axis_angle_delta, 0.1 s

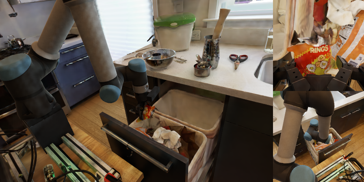R 386 -272 -162, 4 0 -100, -98 -19 -4, 74. Camera -103 -733 382, 60 62 -51, 65 -75 -13

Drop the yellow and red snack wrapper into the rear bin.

position: 1.4 -4.1 1.5; rotation: 0.19 -0.35 -0.92 9.0; gripper: 6.3
